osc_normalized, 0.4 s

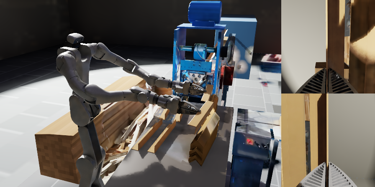R 636 -224 216, 98 -14 -11, 11 -1 99, 3. L 620 247 174, 99 -2 -11, -11 -1 -99, 3. Base. Camera 789 -1664 840, -31 89 -34, 95 33 0

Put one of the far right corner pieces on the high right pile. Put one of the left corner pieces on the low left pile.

[0.151, -0.010, -0.069, -0.010, -0.050, 0.004, 1.00, 0.159, -0.013, -0.047, -0.004, -0.062, -0.001, 1.00, 0.000, 0.000, 0.000]
